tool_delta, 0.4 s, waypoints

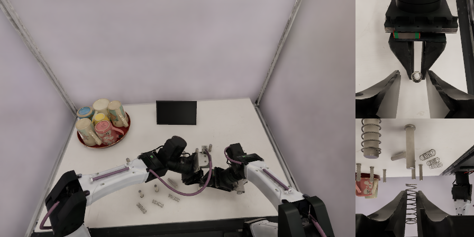R 85 765 314, -58 81 1, -4 -2 -100, 14. L 73 712 319, 84 54 -1, -2 0 -100, 36. Camera 859, -2 75 66, 100 3 0

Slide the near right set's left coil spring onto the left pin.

R502500501500500498486 L487503505500499500491
